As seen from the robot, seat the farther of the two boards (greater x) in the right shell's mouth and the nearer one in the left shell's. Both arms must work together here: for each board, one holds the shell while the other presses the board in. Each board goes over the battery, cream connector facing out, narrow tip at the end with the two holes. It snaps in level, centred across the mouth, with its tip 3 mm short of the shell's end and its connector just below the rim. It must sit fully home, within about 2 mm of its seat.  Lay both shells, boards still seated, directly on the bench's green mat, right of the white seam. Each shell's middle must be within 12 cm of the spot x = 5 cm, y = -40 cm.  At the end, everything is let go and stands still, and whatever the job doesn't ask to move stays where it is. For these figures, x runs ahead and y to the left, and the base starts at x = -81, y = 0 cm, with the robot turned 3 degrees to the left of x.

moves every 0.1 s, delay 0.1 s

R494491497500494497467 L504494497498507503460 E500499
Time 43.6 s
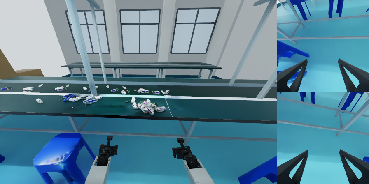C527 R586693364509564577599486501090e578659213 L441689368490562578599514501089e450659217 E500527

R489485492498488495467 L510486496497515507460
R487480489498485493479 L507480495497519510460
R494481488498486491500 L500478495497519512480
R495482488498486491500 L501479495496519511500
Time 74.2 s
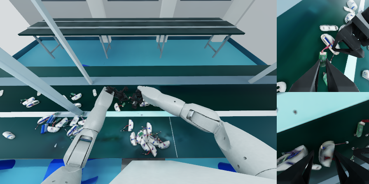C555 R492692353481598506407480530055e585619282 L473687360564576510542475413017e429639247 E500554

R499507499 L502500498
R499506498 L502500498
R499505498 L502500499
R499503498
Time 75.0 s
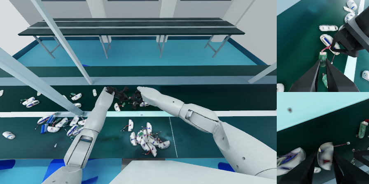C555 R491695354480598506407479530040e584620282 L474688360564576509542475413017e430639247 E500554

R502501498499500500464
R502500499500500500464
R502500499500500499464
R500500498
R499500498
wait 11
R503490497501500504490 L504488498506505501500
R506480495502500508490 L507478497512511501500
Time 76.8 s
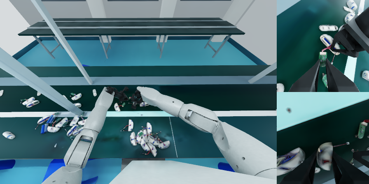C555 R491694353481598507407479529038e585620282 L474687360564576510542476413017e429639247 E500554

R508475490503499511490 L513473493515515501500
R518475494504500510490 L514477490514515501500
R521474494505501510490 L518481486513516502500
R519474492505501511490 L519482485513516502500
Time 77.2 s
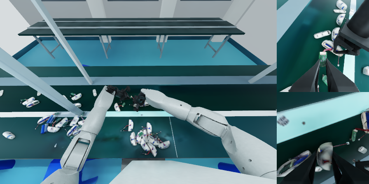C555 R492686350470595508409469526038e593617280 L476675361565575513526494404017e424636247 E500554

R518476489504500511490 L520481485513516502500
R519478487504500511490 L521481484513516501500
R521478487504500511490 L523483483511517502500
R522478487504500510490 L524485481510517502500
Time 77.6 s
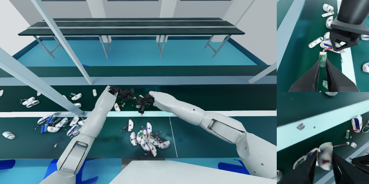C555 R498681344459590511413457525038e606617274 L484669356566574512507510401017e421636244 E500554

R524480486505500510490 L526485482510518502500
R523480485505499511490 L527484481510519502500
R525481483505499511490 L527485480509519503500
R527482484504500510490 L528484482509519503500
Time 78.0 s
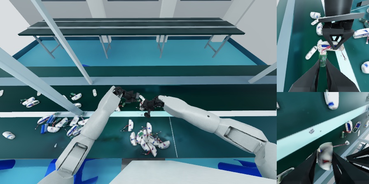C555 R507676335445582515421443522038e622615262 L496665347566575506480525405017e420635244 E500554

R527482483504500510490 L528484482508519503500
R526483483505500510490 L529485481508519503500
R526483482505500510490 L530486481508519503500
R527484481504499509490 L530487481508519503500
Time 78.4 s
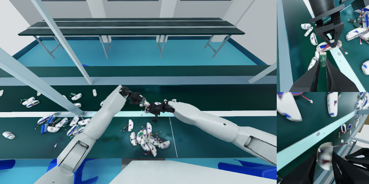C555 R516673327435573518429432519038e635610251 L507660339563578497455533417017e420634247 E500554

R518487491503500506490 L519489489505512502500e497492513
R518487492504500506490 L520489489504512502500e497491516
R519484489505500509490 L522489486505515503500
R512483492504500507490 L516489491504511502500
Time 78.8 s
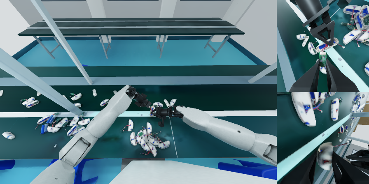C555 R525671320428567520435425516038e645605243 L516658332559581490439536430017e421633252 E500554

R519490489503500505490 L521490488504512502500
R521488487504499508490 L526492483504516503500e505490520
R515485493504499507490 L521493487504513502500e500488519
R519490488503500506490 L521489489504513502500
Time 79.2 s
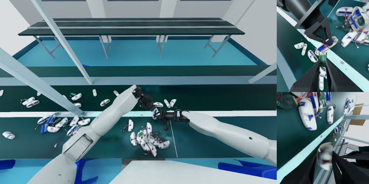C555 R531670313422559521443419513038e651600236 L525657326553583484425536444017e423631257 E500554

R520488487505500508490 L522490487504515503500
R515487491504500507490 L518493489503512503500
R518492489503500506490 L526493486502513502500e508487523
R519490487504499508490 L527495482502516504500e509483529
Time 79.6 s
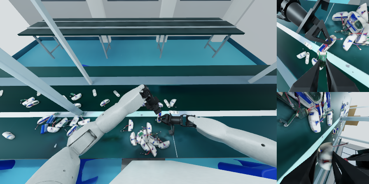C555 R538669307417552522449414511038e656594229 L534655320548585479416537459017e427629263 E500554

R515490492504500506490 L518494490502513503500
R518493491503500506490e508487486 L520492492502512503500
R519491488504500509490 L525496486501515504500e517484527
R516493490503500506490 L520499486500512503500e510481527
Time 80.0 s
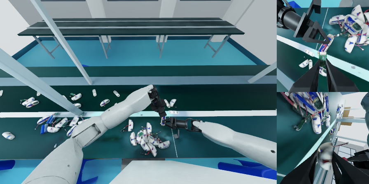C555 R544668302413542524458409507038e659589224 L541655314538588473408532476017e431625271 E500554

R518497486503500505490 L524495486500513503500
R519493488504500508490 L525495488501515504500
R515493494504500506490 L520498490500512504500e518479527
R518496493503500505490 L526498483499513503500e519476529
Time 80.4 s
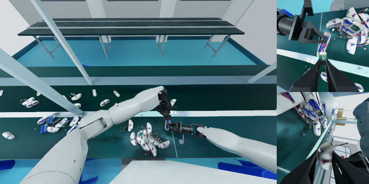C555 R551669294409534524466406505038e662586220 L550656308527590466404527493017e438620280 E500554

R515493492504500507490 L520498488500513504500
R515493491504500507490 L519495495501512504500
R509494496503499504490 L516494494500507501500e513478521
R508493499503500503490 L512498492500506501500e509474523
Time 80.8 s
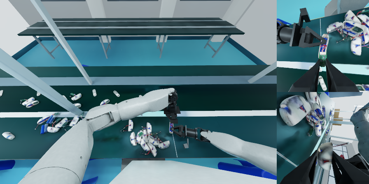C555 R557671289407527524472404503038e663583217 L558657301518591462403523509017e445614287 E500554

R506491500503500504490 L507498497501506502500
R506490501503500504490 L507496502501505503500
R506493501503500503490 L510496497500505502500e512480516
R505492502503500503490 L510497493499505501500e510477517
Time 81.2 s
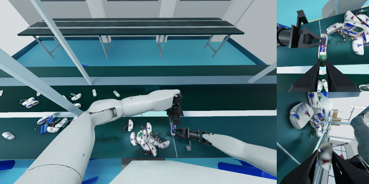C555 R559671286406524524476403501038e664582216 L561658299512591461403520515017e449608293 E500554

R504491502502500503490 L507496498500505501500
R504491502502500503490 L507493502501504500500
R504491503503500503490 L506497498500504501500e509484510
R503491504503500503490 L506498496500503501500e508484511
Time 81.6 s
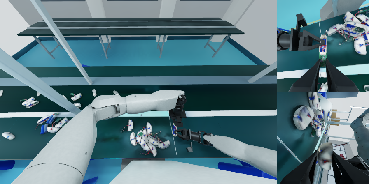C555 R561671285405521525478402501038e664582215 L564658297509591460404518521017e453603297 E500554

R501491504502500502490 L504496501
R499490506 L502494503
R499490507 L500496502
R499490507 L500497502
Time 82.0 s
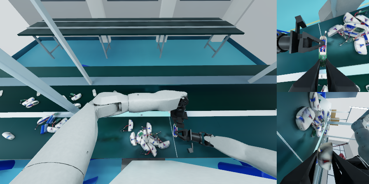C555 R562672284405521525479402501038e664581215 L565658295506591460404517524017e455600299 E500554

R499490507 L500498501
R499492505 L500498501
R499494504 L500498500
R499495503 L500498500
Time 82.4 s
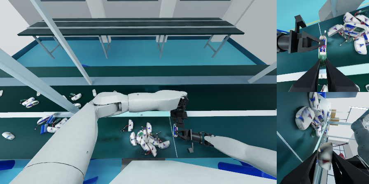C555 R563671284405520525479402500038e664581215 L565658296506592460404517523017e455600300 E500554

R499496502 L500498500
R499497502
R500497501
R500498500
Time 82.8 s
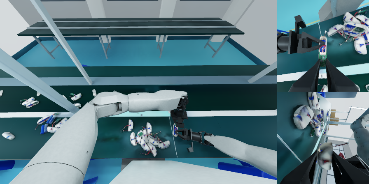C555 R562671285405520525480402500038e664581215 L565658296506592460404517523017e455600300 E500554

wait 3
L501503499
L502507499501500499500
L502507499
L501506498501500499500
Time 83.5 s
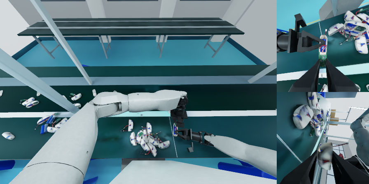C555 R562670285405520525480402499038e664581215 L565658297507592461404518523017e455600300 E500554

L502507497
L502508497501500499500
L501509497
L501509497
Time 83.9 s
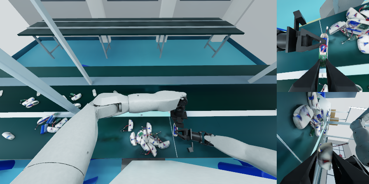C555 R562670285405520525480402499038e664581215 L566661297509592462405519523017e455601299 E500554

L500508498
L500505498
R500497500 L500503498
R500497500 L500503498
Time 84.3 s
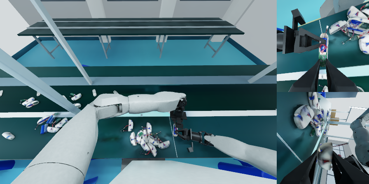C555 R562671285405520525479402500038e664581215 L566662297510592462405519523017e455602298 E500554

R499497500 L500502498
R499497500 L500502498
R499497500 L500502499
R499497500
R500497501
R500498501
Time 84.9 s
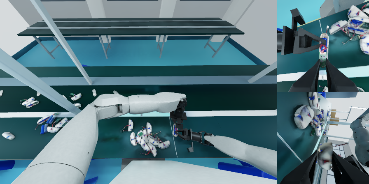C555 R563671285405520525479402500038e664581215 L567663296510592462405519523017e455602298 E500554

R500498500
hold
hold
hold
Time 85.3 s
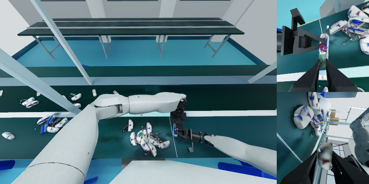C555 R563671285405520525479402500038e664581215 L567663296509592462405519523017e456602298 E500554

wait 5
L500498500
L500498500
hold
hold
L500499498496502502500
L499501497492504504500
L499502497489505506500
L499502496489505506500
R500497502 L500501498494503504500
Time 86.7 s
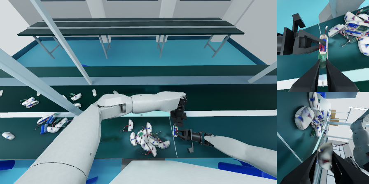C555 R562671284405520524479402500038e664581215 L566664295504588453405518525017e459602298 E500554

R500497503 Le505493503
R499496503 L500499498500501500517e501494503
R499496503 L499498498499501500517
R499496502 L500498498499500500511
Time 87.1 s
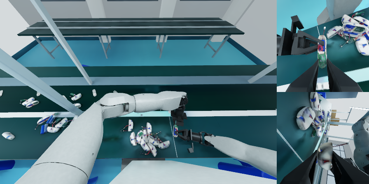C555 R563672284405521524478402500038e664581215 L566665295499586449405515528027e462601299 E500554

R499496502 L502498497
R500496502 L501498497
R499496502 L501498498
R499496501 L501498498
R500497501 L500494498506499499500
R500497501 L499491498513497497500
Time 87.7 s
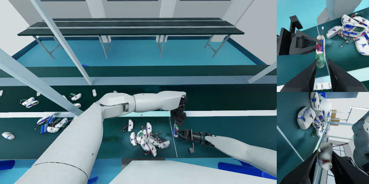C555 R564672284405521525478402500038e664580215 L566665296499587450405515527032e461601299 E500554

R499497501 L498488499517497496500
L497486498515497497500
R500502499 L497490499509499498500
R502504497 L499493500503500499500
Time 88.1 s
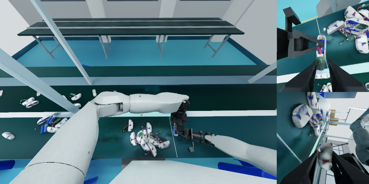C555 R563669285405519525480402498038e664580215 L565662295504595468404513526032e456600300 E500554

R502505496 L500495503
R502505496 L499496504
R502503497 L499495504
R501502497 L499495504
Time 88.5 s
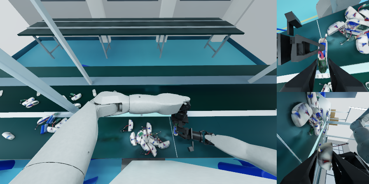C555 R563669286405519525479402498038e664580215 L565662293505595469405514527032e455599300 E500554

L499496503
L499497502
L500498501
hold
L500498500
L500498500
L500498500
L500498500
R500498500 L500498500
R500498500
R500498500
hold
R500498500 L502499503504497498500
L504500505509494496500
L503501506511493495500
